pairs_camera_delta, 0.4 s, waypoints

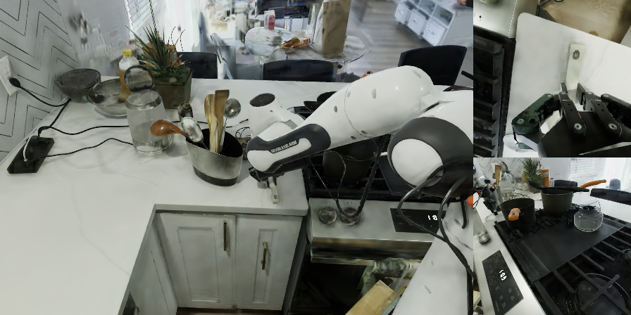R 116 84 1037, 15 68 71, -96 28 -6, 18. Camera 762, 0 -77 -64

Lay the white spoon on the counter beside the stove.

position x=+0 y=+3 z=+3 rotation rx=+1.6 ry=+0.0 rz=+1.9 grip=+17
